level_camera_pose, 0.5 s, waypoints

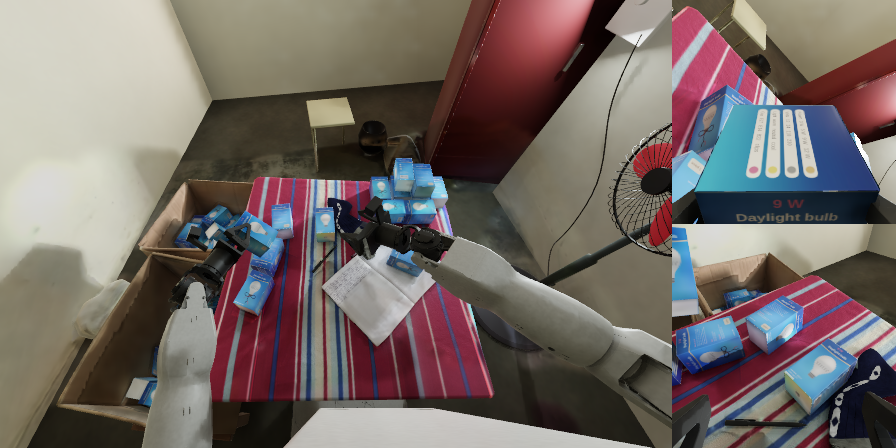R 47 593 384, -76 38 54, 59 4 81, 88. L -261 618 371, 28 26 92, 58 -81 6, 67. Base. Head 0 57. Camera 830, 0 84 55, 100 0 0
R512648346424538554559504581088 L435654343528526592558419506067 B500500500 E500500

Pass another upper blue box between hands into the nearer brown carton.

R544651365457554572588507547089 L390664327484558580573453550064
